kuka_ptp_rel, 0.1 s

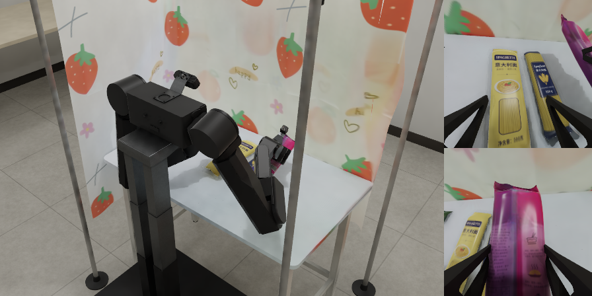R joints -16 25 33 -110 -33 -34 58, 456 -149 110, 70 24 -67, 13 -97 -21, 77. L joints -1 -7 -35 115 6 30 -54, 375 49 89, 77 -24 -59, -15 -97 19, 99. Camera -909 -1002 1225, 63 53 -56, 64 -76 0

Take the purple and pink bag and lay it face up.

R: PTP_REL {A1 0.38, A2 -0.29, A3 -1.99, A4 -1.35, A5 -4.16, A6 2.46, A7 -2.46}
R: GRIP(36.8)
L: PTP_REL {A1 0.15, A2 -1.47, A3 1.67, A4 1.63, A5 6.10, A6 -2.71, A7 2.50}
L: GRIP(99.4)
